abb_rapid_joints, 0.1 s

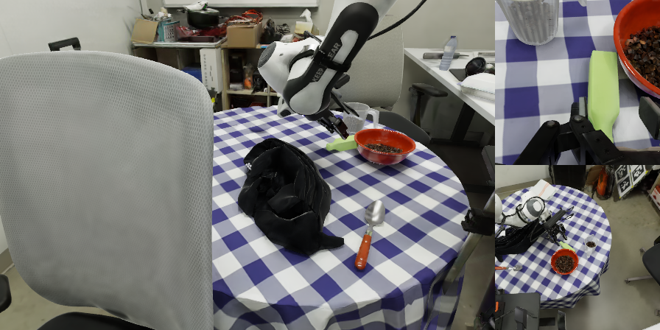R joints -13 72 -21 -72 -26 122 -55, 503 -433 59, -50 -50 -71, -76 65 7, 55. Camera 401 402 439, 37 -77 -52, -90 -43 -1
MoveAbsJ [-13.1,72.3,-20.5,-72.3,-25.7,121.6,-55.2], vmax, fine, tool0;
g_MoveTo 54.6;

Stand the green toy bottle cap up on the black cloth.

MoveAbsJ [-13.8,76.6,-21.5,-69.5,-24.8,123.7,-49.7], vmax, fine, tool0;
g_MoveTo 54.7;
